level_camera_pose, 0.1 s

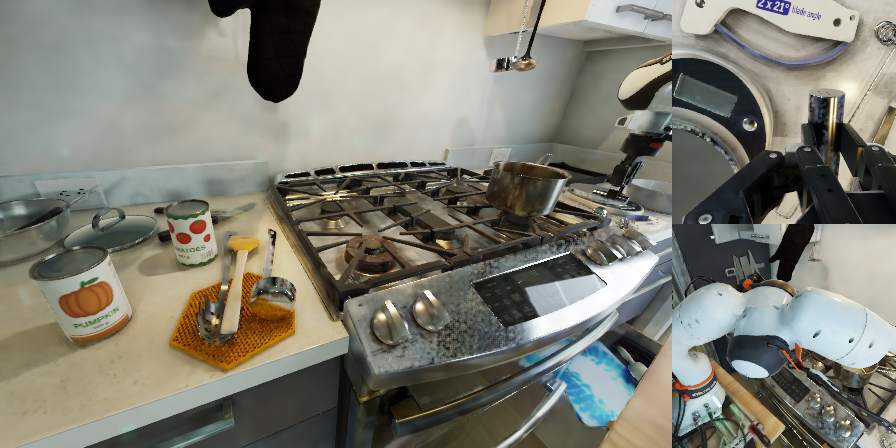R 812 248 729, -1 100 1, -86 -1 -51, 24. Camera 324, 2 46 89, 100 -4 0
R703562432499600501414499449024

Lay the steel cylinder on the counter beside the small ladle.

R704569434500600500412499452000
